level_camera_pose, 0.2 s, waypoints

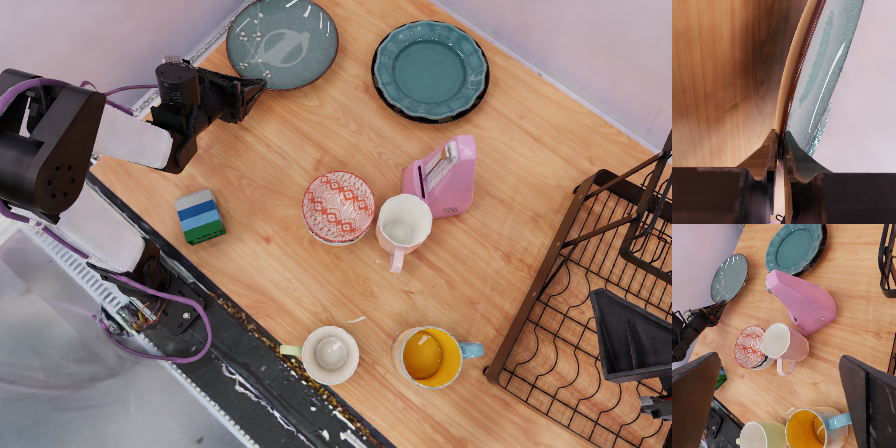R 268 405 23, 0 30 95, 80 58 -18, 86. L -147 717 455, 38 46 80, 18 -89 43, 4. Camera 763, 0 97 25, 100 0 0
R567601256500530595580558482086 L463679364538546580518411543004

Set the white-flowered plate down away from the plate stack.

L463683364538547580519412543000
